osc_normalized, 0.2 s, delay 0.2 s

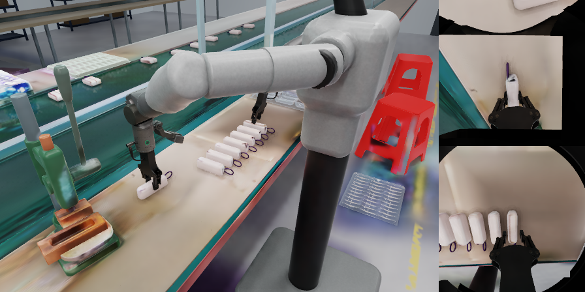R 337 -164 58, 20 1 -98, 3 -100 0, 39. L 431 369 26, 0 0 -100, -99 14 0, 28. Camera -182 887 640, 48 -71 -52, -83 -55 -2

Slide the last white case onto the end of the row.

[0.000, -0.026, -0.002, -0.011, 0.017, 0.229, -0.39, -0.060, -0.086, 0.000, -0.003, 0.002, -0.232, 0.40]
